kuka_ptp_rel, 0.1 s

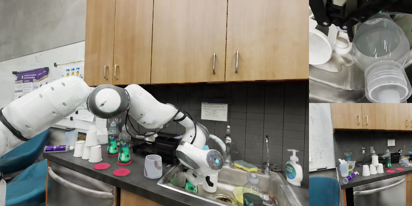R joints -40 54 -5 -77 81 121 57, 694 -410 130, 77 40 -50, -46 89 0, 88. Camera -163 -563 499, 91 41 0, 41 -91 4

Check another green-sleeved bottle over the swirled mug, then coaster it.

PTP_REL {A1 0.13, A2 0.30, A3 0.05, A4 0.41, A5 -0.05, A6 0.13, A7 0.20}
GRIP(84.6)
